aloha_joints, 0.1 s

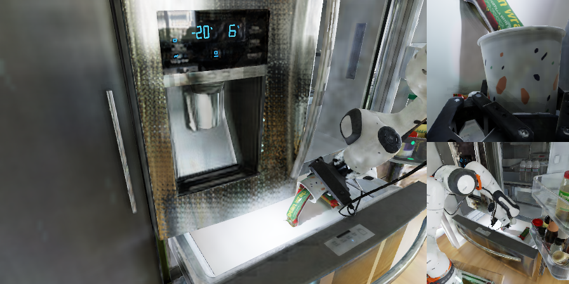R joints -34 31 8 -112 -163 181 -128, 573 -247 -57, 56 -23 -80, 81 -5 58, 75. Camera 270 553 500, 66 -62 -43, -69 -72 -3
[-0.601, 0.534, 0.145, -1.959, -2.850, 3.159, -2.237, 0.85]

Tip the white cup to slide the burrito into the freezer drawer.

[-0.575, 0.532, 0.114, -1.951, -2.887, 3.202, -2.416, 0.85]
